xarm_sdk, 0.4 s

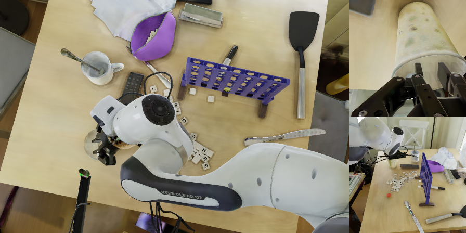R 284 458 103, -34 44 -83, -86 -50 9, 28. Camera 297 236 1051, 16 6 -99, 39 -92 1
arm.set_servo_cartesian([284.5, 458.0, 103.1, 173.8, 33.5, -63.3])
arm.set_gripper_position(267)

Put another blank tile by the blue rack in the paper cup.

arm.set_servo_cartesian([323.1, 413.4, 153.4, 174.5, 32.6, -75.5])
arm.set_gripper_position(271)
